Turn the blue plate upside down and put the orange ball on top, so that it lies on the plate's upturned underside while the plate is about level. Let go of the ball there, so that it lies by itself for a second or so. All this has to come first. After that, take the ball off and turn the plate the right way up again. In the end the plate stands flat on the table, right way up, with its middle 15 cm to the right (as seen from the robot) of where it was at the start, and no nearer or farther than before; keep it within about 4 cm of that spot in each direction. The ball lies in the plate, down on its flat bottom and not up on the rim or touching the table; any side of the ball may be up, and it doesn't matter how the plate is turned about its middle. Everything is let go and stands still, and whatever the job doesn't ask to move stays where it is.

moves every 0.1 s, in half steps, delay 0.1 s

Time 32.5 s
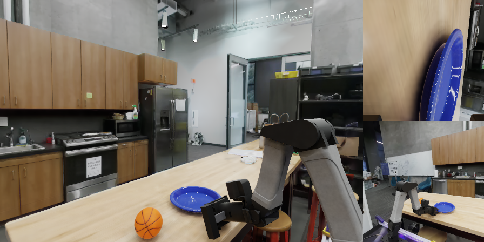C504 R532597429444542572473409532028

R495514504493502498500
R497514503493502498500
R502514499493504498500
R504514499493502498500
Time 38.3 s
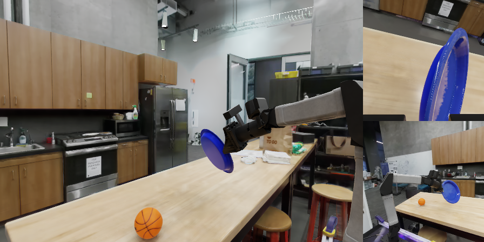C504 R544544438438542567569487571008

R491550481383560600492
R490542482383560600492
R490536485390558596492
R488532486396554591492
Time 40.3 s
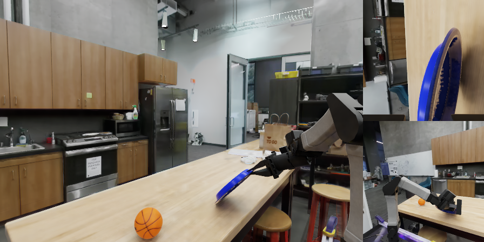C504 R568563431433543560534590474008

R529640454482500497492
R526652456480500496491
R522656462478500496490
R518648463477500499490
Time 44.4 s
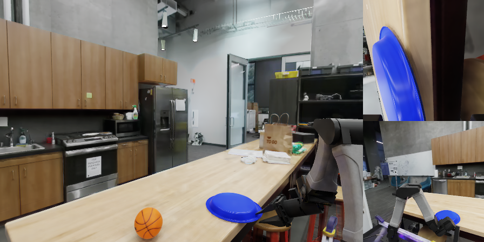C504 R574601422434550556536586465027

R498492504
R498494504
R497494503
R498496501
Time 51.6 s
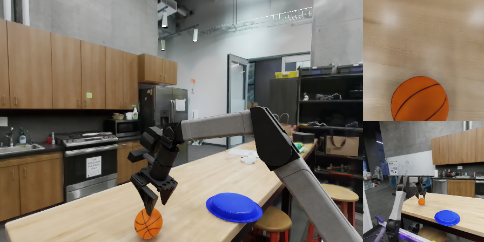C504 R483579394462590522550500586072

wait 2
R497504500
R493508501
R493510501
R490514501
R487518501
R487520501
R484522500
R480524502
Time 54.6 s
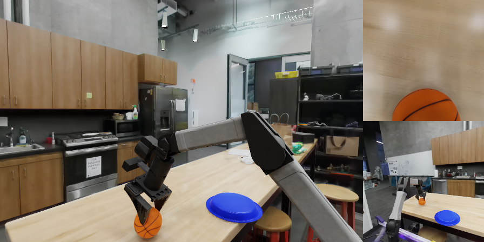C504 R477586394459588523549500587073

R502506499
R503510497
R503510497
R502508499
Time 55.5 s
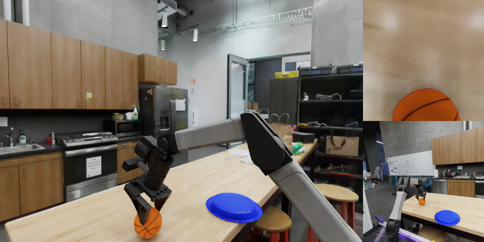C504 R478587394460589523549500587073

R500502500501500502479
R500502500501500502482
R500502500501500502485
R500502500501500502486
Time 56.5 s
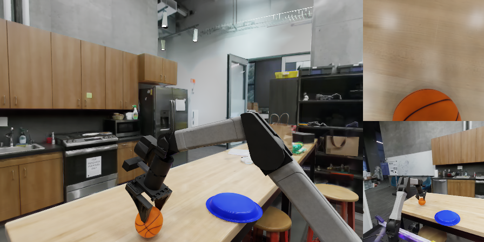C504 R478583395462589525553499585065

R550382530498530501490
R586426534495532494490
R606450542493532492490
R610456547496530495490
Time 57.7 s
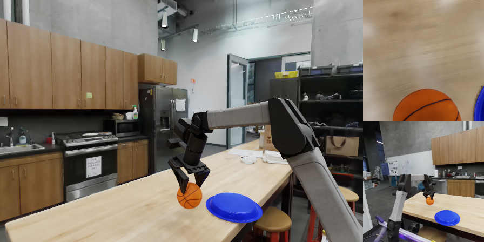C504 R513573414477592533580498560065

R573460550508520509490
R573460553508520509490
R575460552508520509490
R576462548508518509490
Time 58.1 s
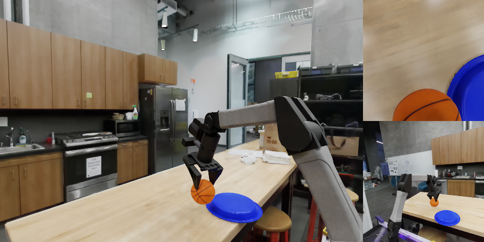C504 R526573422482591536587498549065

R575462546509518508490
R575462546509516508490
R573462547509516508490
R572466546509516508490
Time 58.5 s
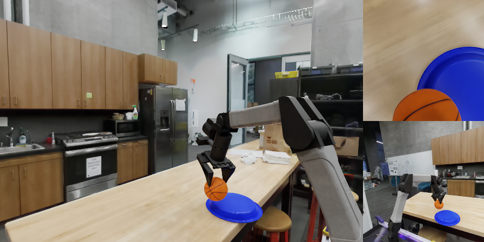C504 R539573429487591538592498538065

R567468543508514506490
R554470538508512506490
R542478532508506506490
R531482529508500506490
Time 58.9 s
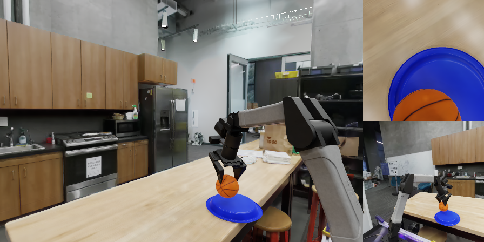C504 R550573435490591540596497529065

R522486526507498508490
R518492521505496506490
R510494515504496507490
R506498510502494506490
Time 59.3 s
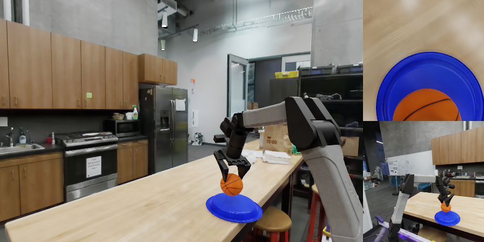C504 R554573438491590542596497528065

R504504507502494506490
R504506507502496506490
R505508509502496506490
R505502512502498506490
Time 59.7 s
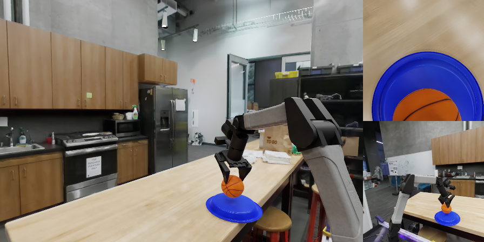C504 R555576438490590542596497529065

R502496511504498507490
R501494510502498506490
R500494506501496507490
R498494504500496506490
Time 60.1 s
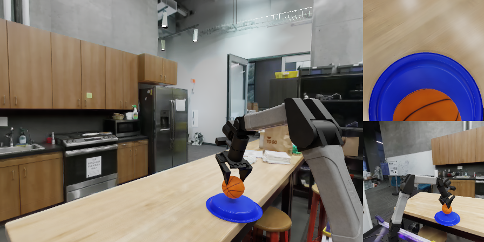C504 R555576439490590543596497529065

R500494506500498506490
R500492506
R500494506
R498494504
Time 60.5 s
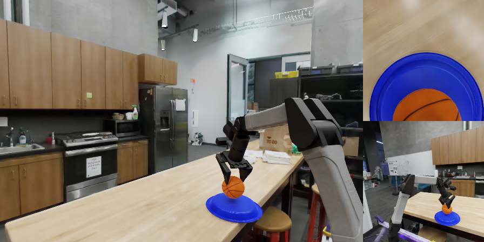C504 R555576439488590542596499530065

R495494504
R495494504
R498494504
R500494503
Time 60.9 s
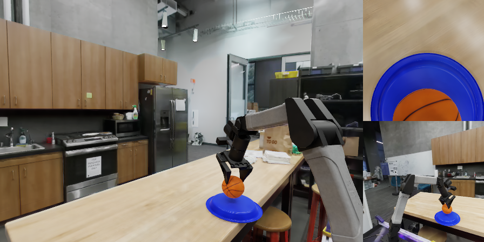C504 R555575439487590542595500530065

hold
hold
R500504497
R500504497
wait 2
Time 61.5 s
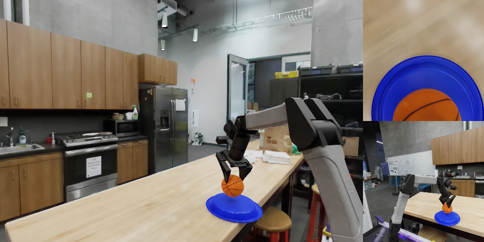C504 R555575440487589543595500530065

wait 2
R500508497
R502514499
R502520499
R502524499
R500526497
R502526499
R502522499502500499514
R501518502503500500510
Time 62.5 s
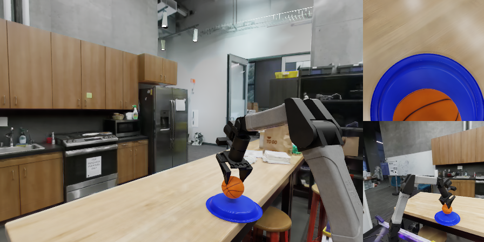C504 R555577439487590542595500530066

R500518500503500500508
R501514502
R500510500
R500506500
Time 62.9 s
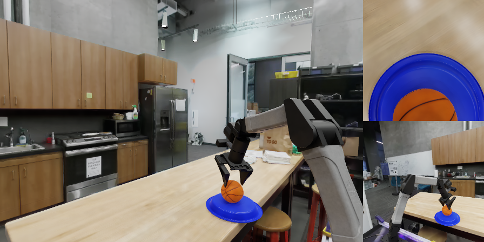C504 R555579439487590542595500530075

R503480492
R507456483
R510440475
R511426467
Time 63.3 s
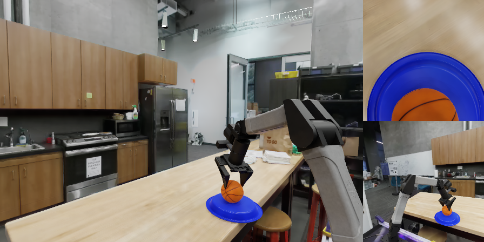C504 R555579439487590542595500530075

R510430470
R507444478
R505458485
R504466489
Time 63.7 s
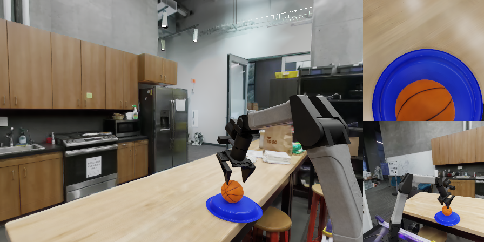C504 R556574436487590542595500530075

R505466490
R503466492
R503466495
R502472499
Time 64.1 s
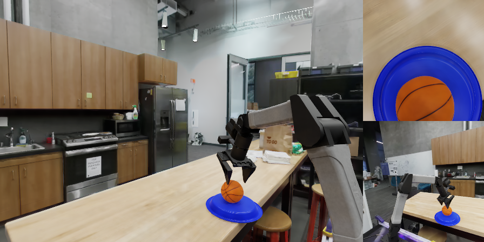C504 R556572435487590542595500530075

R500482500
hold
R500506497
R502508499
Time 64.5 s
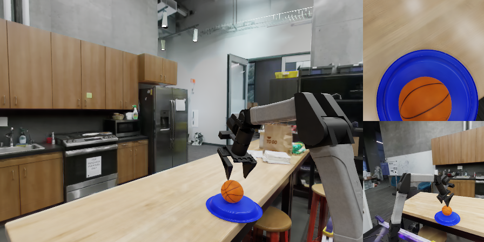C504 R556569435487589544595500530075

R500508500
R500508500
R500506500
R500508500
R500506500
R500506500
R500506500
R500506500
R500506500
R500506500
R500506500
R500506500
R500506500
R500512503
R498518504
R498520504
R498524507
R496526511
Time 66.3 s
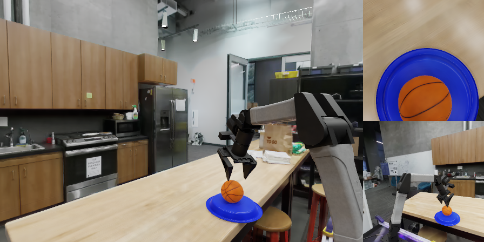C504 R557570435487589543595500530075

R495526512
R496530514
R496534514
R495532512
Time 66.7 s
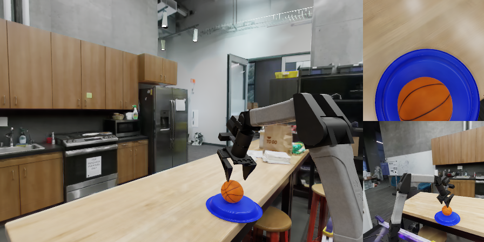C504 R556572435487589543595500530075

R495532512
R495532512
R496530511
R496532514
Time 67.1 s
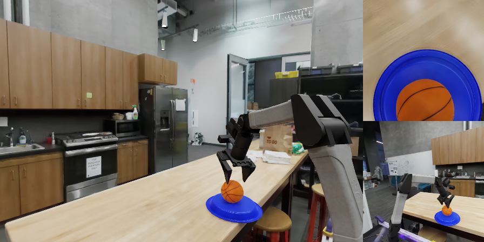C504 R556574436487589543595500530075

R496534514
R496532514
R496532511
R495532512
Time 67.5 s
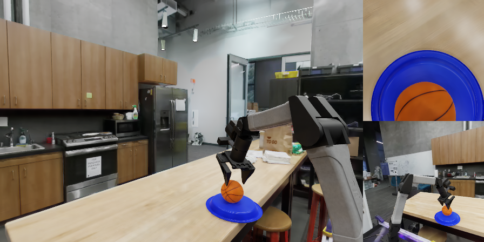C504 R556576437487589543595500530075

R496532511
R498534510
R498536507
R498532507
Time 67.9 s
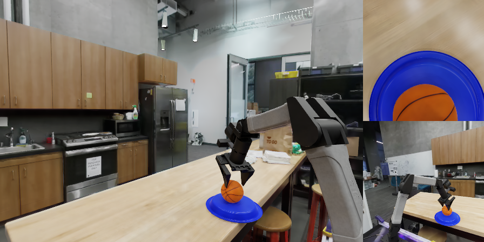C504 R556579438487589543595500530075

R497532508
R497532508
R498534507
R498536507
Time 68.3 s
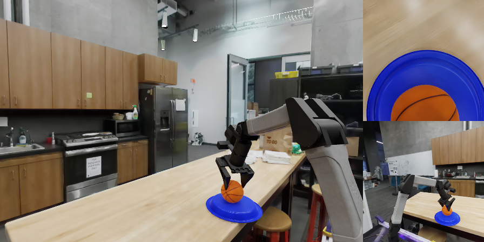C504 R556581438487589543595500530075

R498534507
R498532507
R498530504
R498528501
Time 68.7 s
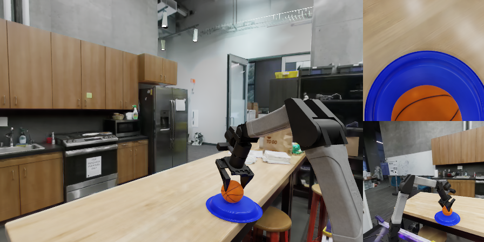C504 R555582439486588545595500530075

R500528500
R502528499
R502528499
R500500500500500500500
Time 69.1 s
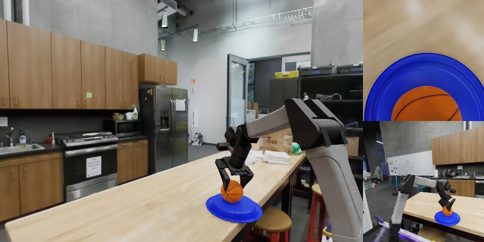C504 R555582439486588546595500530075

R500500500
hold
hold
R500500497500500500477
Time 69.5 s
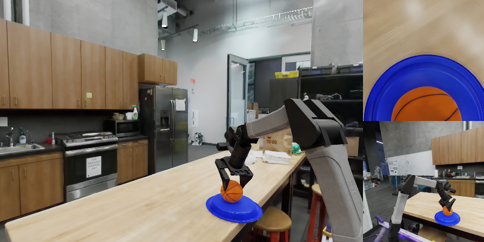C504 R555582440486588546595500530075

R502500499500500500477
R502500499499500498480
R502500499499500498482
R500500497499500498483
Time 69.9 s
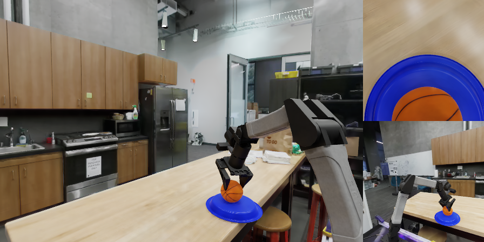C504 R555582440486588546595500530069

R502500499500500500483
R500486497499496498490
R499470496499492498490
R481448485497484500490
R466426477497478500490
R441428466501474502490
R418440458503470503490
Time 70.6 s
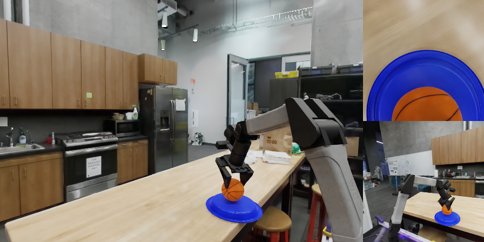C504 R553578437486589542593498536069

R407454446501470504490
R433454460504478507490
R438452466507482508490
R436450466508480509490
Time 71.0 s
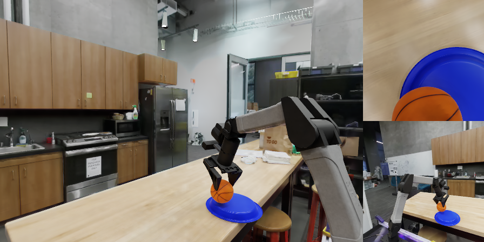C504 R541578429481591536587498549069

R425450460509478508490
R436450466509480508490
R432450462508480509490
R433452463508480509490
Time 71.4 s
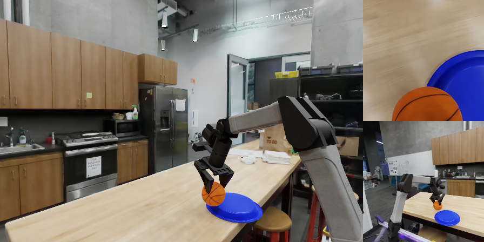C504 R532578423478592533581498558069

R426454458508480509490
R421462458509480511490
R422468459509484511490
R441470475508490512490
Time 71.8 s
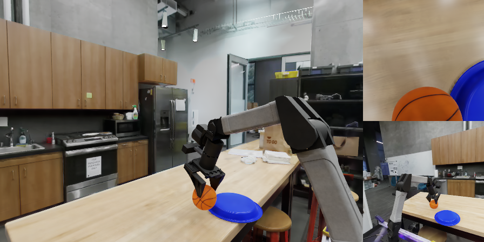C504 R522579416475592530574499567069

R458482489508496512490
R468492496508502512490
R470500499508504512490
R467500499509504511490
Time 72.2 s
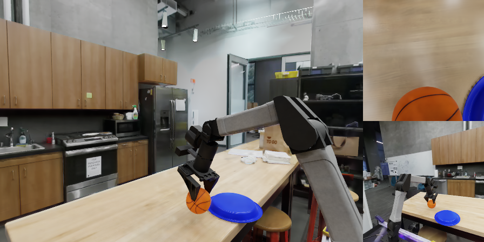C504 R519581413474592529573499569069

R469490504509502511490
R468488506511502512490
R474490510509504511490
R475496508509504511490
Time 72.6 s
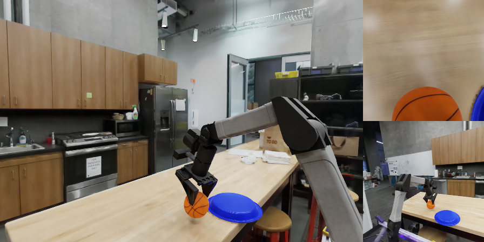C504 R517583411473592529572499569069

R475498508508504509490
R475500508508504509490
R477494510508504509490
R480490510508504509490
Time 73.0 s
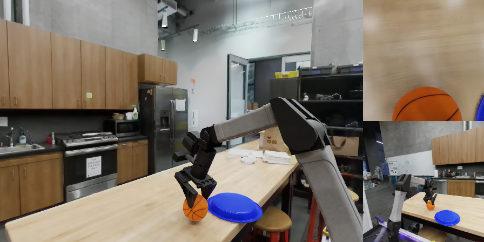C504 R516585411473592529572500569069

R481486509508504509490
R482484510508504509490
R484484509507502508490
R481482509507502508490
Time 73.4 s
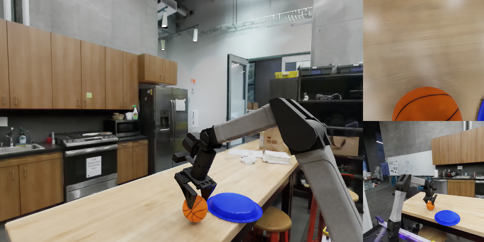C504 R516585411472591529573500569069

R484482509507502508490
R487484506505502506490
R492486507507502505490
R497486505
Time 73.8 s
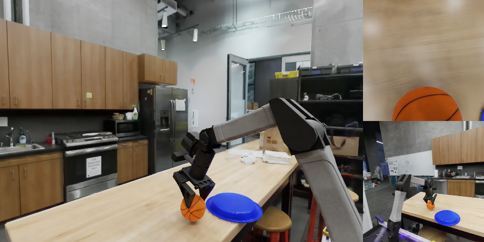C504 R514585412470590531573501568069

R498488504
R501490502
R502490499
R502490499
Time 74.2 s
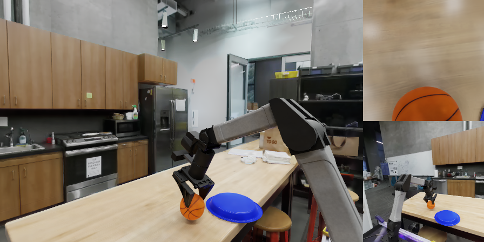C504 R514585412470590532573500568069

R502490499
R502490499
R502492499
R502496499
hold
R503504497
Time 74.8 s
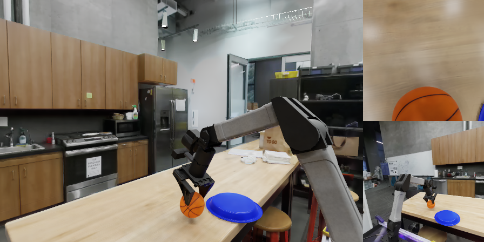C504 R513583412469589533573500568069

R502504499
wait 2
R500508500
R500516500
R500522500
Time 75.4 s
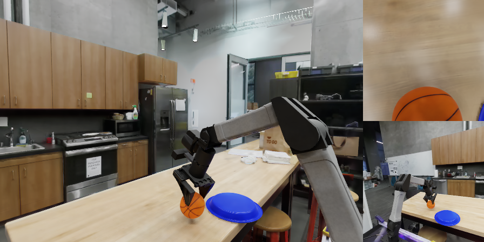C504 R514584412470589533573500568069

R500522500
R497516503
R495510504
R494506505500500500514
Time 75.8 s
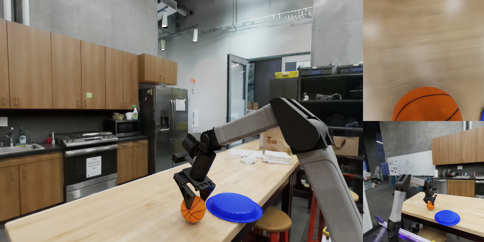C504 R514586412470590533573500568069

R495506504500500500506
R497506503500500500505
R497506503
R497506503
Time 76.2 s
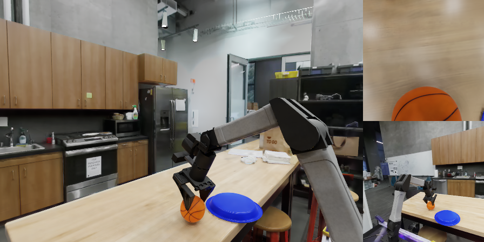C504 R514586412470589533573500568074

R498508501
R506488495
R514468485
R520454480
R524438473
R521442479
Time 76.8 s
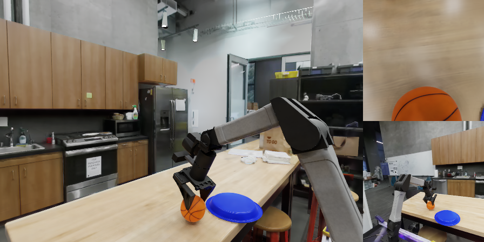C504 R515584411470590533573500568074

R515454484
R509470489
R509478492
R508478493
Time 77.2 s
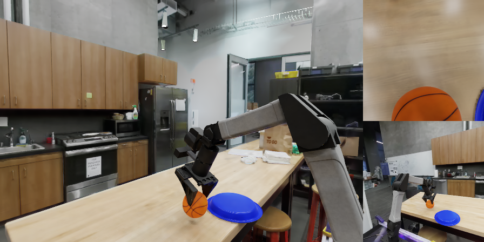C504 R516581409470590533573500568074

R506478495
R505476496
R502478499
R498484501
